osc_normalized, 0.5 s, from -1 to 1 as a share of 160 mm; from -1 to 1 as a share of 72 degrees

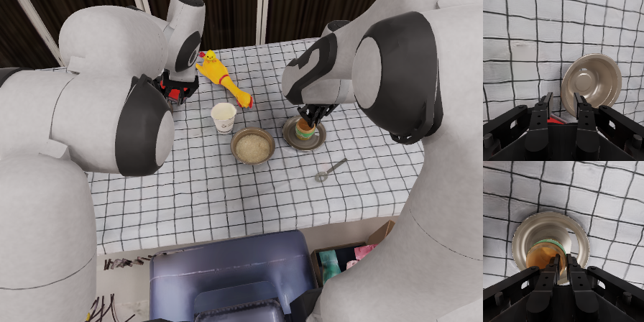R 525 -321 62, -1 0 -100, 17 -99 0, 9. L 660 93 91, 0 29 -96, 1 96 29, 30. Camera -7 -3 819, 49 -9 -87, -17 -98 0

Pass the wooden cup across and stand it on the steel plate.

[0.002, -0.003, -0.015, 0.000, 0.000, 0.000, 1.00, 0.000, -0.004, 0.002, -0.001, -0.001, 0.002, 0.29]
